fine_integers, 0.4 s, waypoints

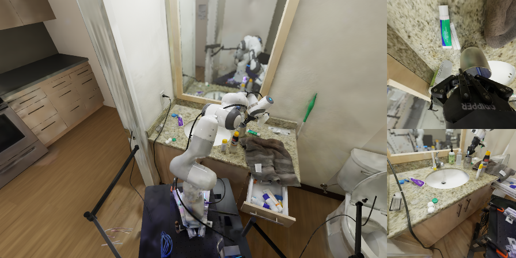R 542 -495 103, 37 20 -91, -65 75 -10, 6. Camera -487 50 1028, 73 -8 -67, -11 -99 0
54189,-49524,10264,-9730,25298,809,586

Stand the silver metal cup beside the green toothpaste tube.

54594,-50255,10263,-9466,25193,466,26
